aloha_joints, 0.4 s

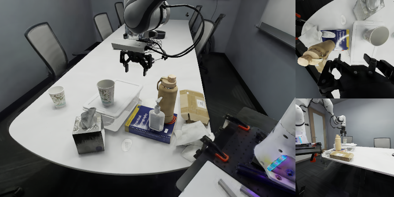R joints 12 24 -5 -113 1 137 72, 614 75 284, 1 1 -100, 92 40 1, 88. Camera 91 543 641, 56 -59 -58, -71 -70 3
[0.204, 0.410, -0.090, -1.969, 0.010, 2.397, 1.249, 1.00]

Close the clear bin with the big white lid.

[0.213, 0.364, -0.106, -1.998, 0.001, 2.361, 1.252, 1.00]
